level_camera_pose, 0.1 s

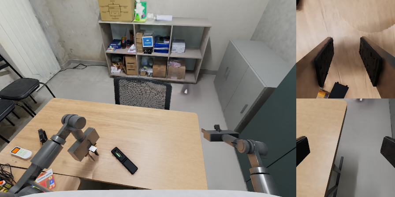R 415 793 548, -2 68 74, 100 1 2, 94. L -325 845 391, 19 97 -13, -37 -5 -93, 32. Base. Camera 901, 0 68 74, 100 0 0
R604698387498568574600501502094 L419711348519597487463495407032 B500500500

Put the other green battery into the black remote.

L407712343527595486475493404032
